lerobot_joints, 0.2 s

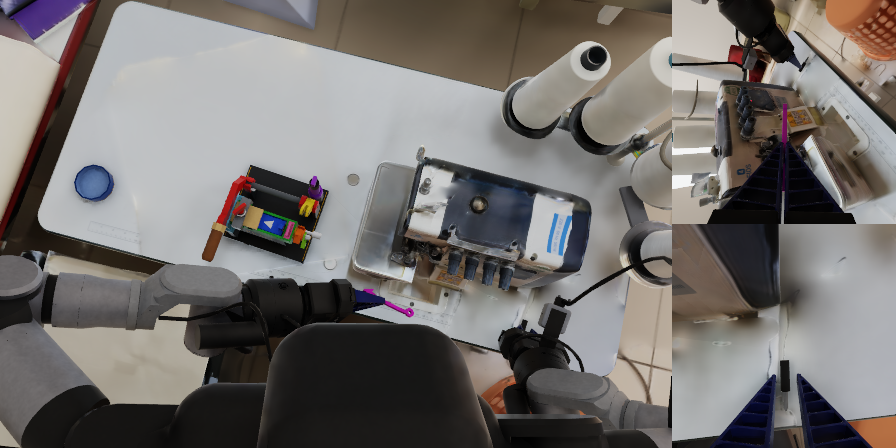R joints -6 -81 79 -127 23 58 34, 147 -367 25, 48 -17 -86, -34 -94 -1, 23. L joints -51 59 -89 -129 0 9 119, 191 -72 194, 1 -89 -45, -30 42 -85, 5. Camera 145 -1 1159, 18 0 -98, 0 -100 0
{"right_j1.pos": -6.3, "right_j2.pos": -80.8, "right_j3.pos": 78.7, "right_j4.pos": -127.4, "right_j5.pos": 23.3, "right_j6.pos": 58.0, "right_j7.pos": 33.5, "right_grip.pos": 22, "left_j1.pos": -51.4, "left_j2.pos": 58.9, "left_j3.pos": -89.4, "left_j4.pos": -128.6, "left_j5.pos": -0.4, "left_j6.pos": 9.5, "left_j7.pos": 119.5, "left_grip.pos": 5}

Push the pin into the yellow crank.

{"right_j1.pos": -6.8, "right_j2.pos": -79.9, "right_j3.pos": 78.7, "right_j4.pos": -126.8, "right_j5.pos": 22.5, "right_j6.pos": 58.6, "right_j7.pos": 32.7, "right_grip.pos": 23, "left_j1.pos": -51.4, "left_j2.pos": 58.9, "left_j3.pos": -89.4, "left_j4.pos": -128.6, "left_j5.pos": -0.4, "left_j6.pos": 9.5, "left_j7.pos": 119.5, "left_grip.pos": 0}
